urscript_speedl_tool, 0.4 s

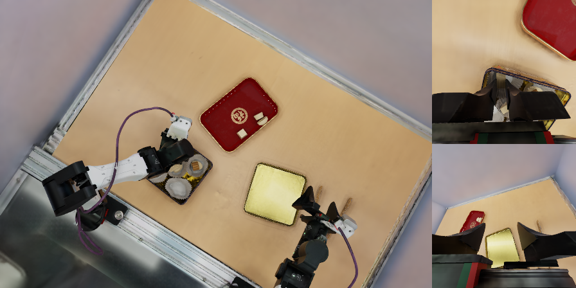R 293 1250 29, 46 20 86, 79 34 -50, 81. L -136 1454 201, 19 82 54, 94 0 -33, 20. Camera 1485, 0 99 14, 100 0 0

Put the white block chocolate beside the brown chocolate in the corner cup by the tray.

speedl(in_tool([-0.025, -0.032, 0.031, 0.14, -0.10, -0.15]), a=5) # right
rq_move(106) # right
speedl(in_tool([0.001, 0.000, 0.000, 0.00, 0.00, 0.00]), a=5) # left
rq_move(143) # left
